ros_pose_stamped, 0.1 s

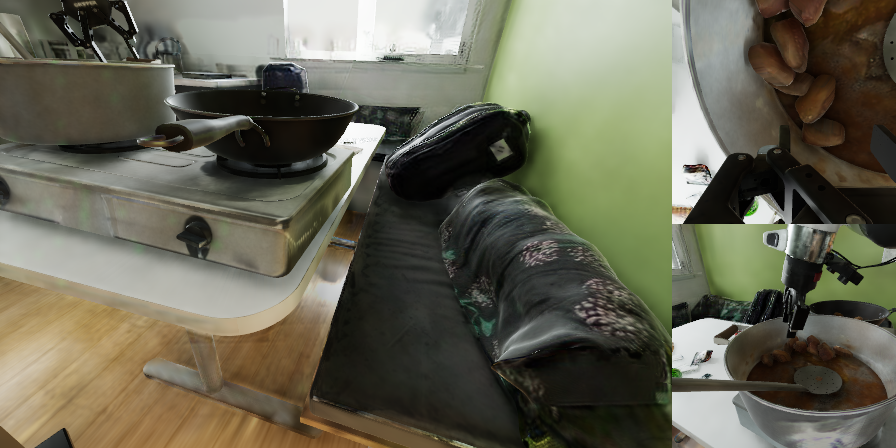R 545 358 280, 32 2 -95, -82 51 -27, 64. Camera 259 -478 287, 71 50 -50, 60 -80 5
pose: {position: {x: 0.5453, y: 0.3577, z: 0.2803}, orientation: {x: -0.489, y: 0.857, z: -0.073, w: 0.144}}
gripper: {position: 0.0640}

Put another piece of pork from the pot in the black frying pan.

pose: {position: {x: 0.5497, y: 0.3633, z: 0.2700}, orientation: {x: -0.488, y: 0.856, z: -0.084, w: 0.149}}
gripper: {position: 0.0637}
